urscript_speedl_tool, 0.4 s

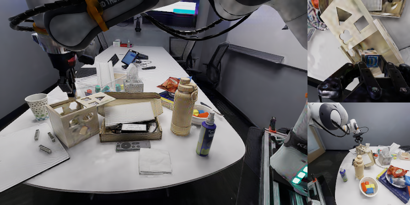R -301 235 535, -10 96 27, 20 28 -94, 28. Camera 443, 2 45 89, 100 -5 0

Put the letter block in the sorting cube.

speedl(in_tool([-0.017, 0.010, 0.020, -0.01, 0.00, 0.01]), a=5)
rq_move(253)
